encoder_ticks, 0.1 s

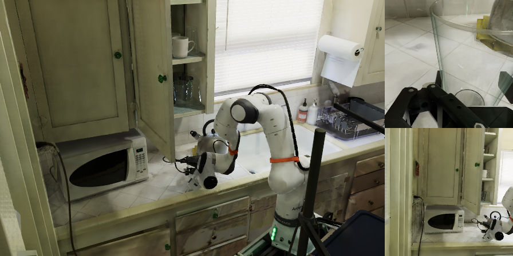R joints -1 30 9 -131 -139 121 -16, 636 -22 51, 83 -44 -33, -47 -88 -1, 73. Camera -649 1148 1142, 67 -60 -43, -67 -74 0
2041,2388,2151,552,470,3424,1867,73

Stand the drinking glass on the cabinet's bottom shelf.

2041,2397,2149,562,472,3436,1857,33
